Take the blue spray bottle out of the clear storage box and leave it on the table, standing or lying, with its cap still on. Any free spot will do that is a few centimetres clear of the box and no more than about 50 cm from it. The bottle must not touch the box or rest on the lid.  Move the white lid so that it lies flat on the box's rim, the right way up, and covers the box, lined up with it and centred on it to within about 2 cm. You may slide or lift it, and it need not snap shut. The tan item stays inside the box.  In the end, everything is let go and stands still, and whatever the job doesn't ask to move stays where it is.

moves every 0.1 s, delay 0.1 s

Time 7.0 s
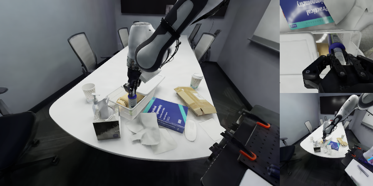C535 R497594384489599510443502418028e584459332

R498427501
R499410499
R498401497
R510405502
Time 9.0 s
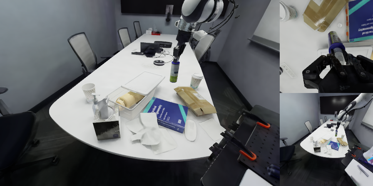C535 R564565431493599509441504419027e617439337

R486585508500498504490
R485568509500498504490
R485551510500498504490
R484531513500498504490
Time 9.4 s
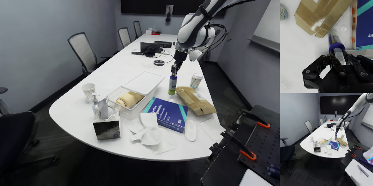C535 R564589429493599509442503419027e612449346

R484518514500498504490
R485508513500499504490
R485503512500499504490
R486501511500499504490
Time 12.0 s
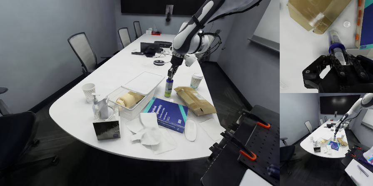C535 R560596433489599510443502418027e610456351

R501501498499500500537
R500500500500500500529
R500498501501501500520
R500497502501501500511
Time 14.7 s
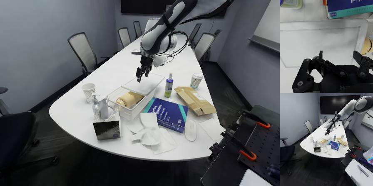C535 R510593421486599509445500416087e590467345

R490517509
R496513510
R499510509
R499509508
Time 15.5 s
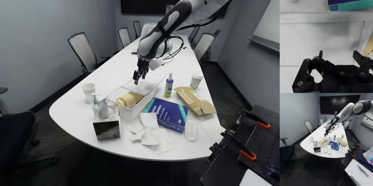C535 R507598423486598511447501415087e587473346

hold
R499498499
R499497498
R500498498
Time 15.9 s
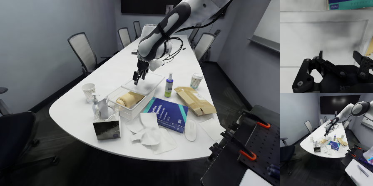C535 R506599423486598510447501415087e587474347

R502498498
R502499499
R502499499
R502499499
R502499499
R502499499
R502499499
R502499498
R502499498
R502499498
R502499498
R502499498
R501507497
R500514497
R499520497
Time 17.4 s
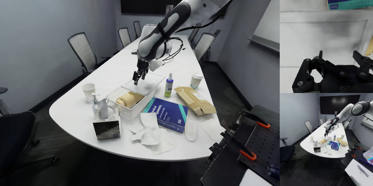C535 R506599423486598510447501415087e587474347

R498523499
R494522498
R490519497
R483514490
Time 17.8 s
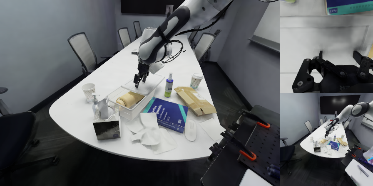C535 R508603421487599508447500415087e587475347

R478510483
R472511471
R469511463
R475511468
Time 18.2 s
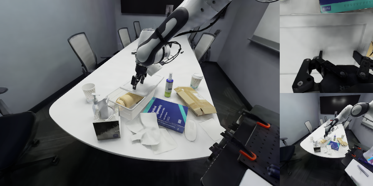C535 R503604416486599509447500415087e585476345

R476512465
R478512462
R483512468
R482513464
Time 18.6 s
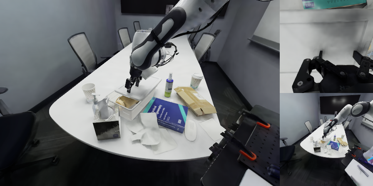C535 R495604406485599509447500415087e581475341

R481513463
R484513467
R485514468
R488514471
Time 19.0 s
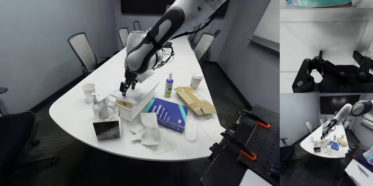C535 R489604397485598509447500415087e578474337

R490514474
R491514477
R493515479
R495515483
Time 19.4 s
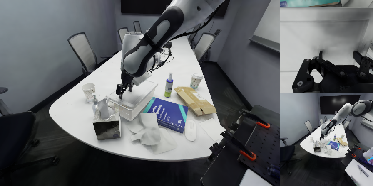C535 R485604391485598509447500415087e576474334

R497515488
R498514494
R494511502
R491511504
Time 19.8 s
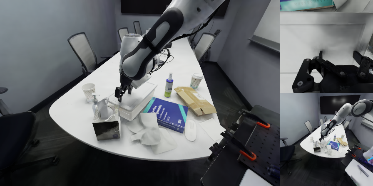C535 R485605387486599509447500415087e575474333

R491511504
R489511506
R486510507
R486510507
R488510506
R490510504
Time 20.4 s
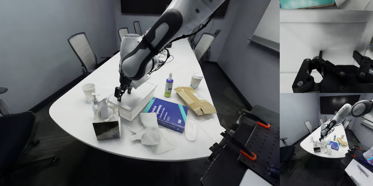C535 R484606388486599509447500415087e575475333

R491510503
R491510503
R491510503
R492510503
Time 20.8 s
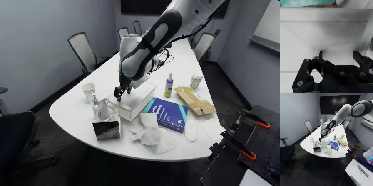C535 R484606389486599509447500415087e575476333

R494509502
R495509500
R496509500
R496509499
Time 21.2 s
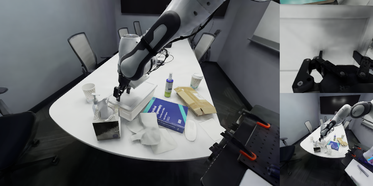C535 R483606390486598510447501415087e574476333

R496509499
R499500502
R502492505
R506472506
R510453507
R513432506
R517417502
R520415498
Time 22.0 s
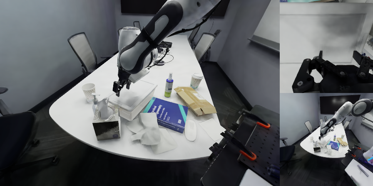C535 R482596392485598511446501416087e576471332

R522418495
R522431493
R521444493
R518464494
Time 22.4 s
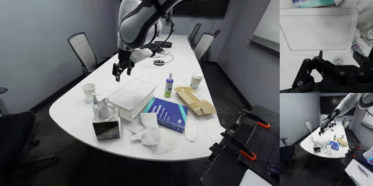C535 R484574393485598511445501416087e582458329

R515480495
R512491495
R510495496
R508495497
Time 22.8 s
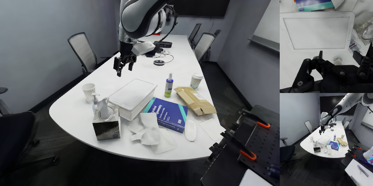C535 R487569392486598511445501416087e585453328

R506493498
R503493499
R501495499
R499498499
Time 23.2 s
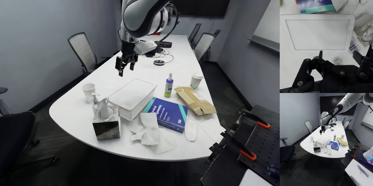C535 R489567392487599510446502416087e587452327

R498500499
R497502500
R497502501
R497502501
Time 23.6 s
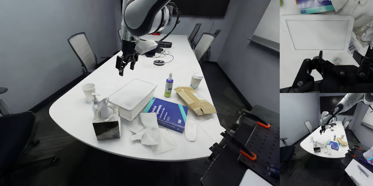C535 R489567391486599510447501415087e587451327

R498502502
R498502501
R498502501
R498502501
R498502501
R498502501
R498502501
R498501501
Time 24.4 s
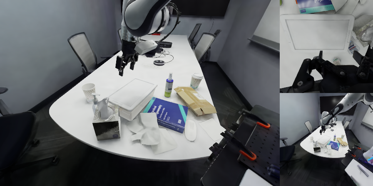C535 R489567391486598510447501415087e587451327

R498500501
R498500501
R498499501
R498499501
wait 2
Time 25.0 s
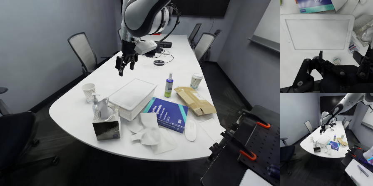C535 R489567392486598510447501415087e587451327

hold
hold
hold
hold
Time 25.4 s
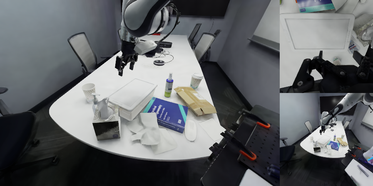C535 R488567392486598511447501415087e587452327

hold
hold
hold
hold
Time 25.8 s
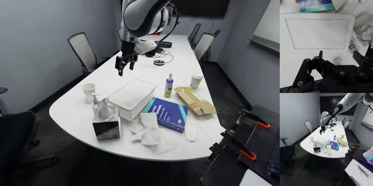C535 R488567392486598511447501415087e587452327

done
